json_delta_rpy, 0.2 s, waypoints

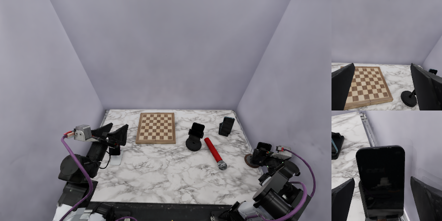R 298 -548 142, 94 -30 -13, -31 -95 -2, 87. L 266 226 433, 92 -24 31, -34 -88 33, 87. Camera -87 21 884, 70 0 -71, 0 -100 -1

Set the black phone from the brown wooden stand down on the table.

{"right": {"position": {"x": 6.9, "y": -1.8, "z": 2.8}, "rotation": {"roll": -0.9, "pitch": -0.6, "yaw": 2.3}}, "left": {"position": {"x": 0.0, "y": 0.0, "z": 0.1}}}
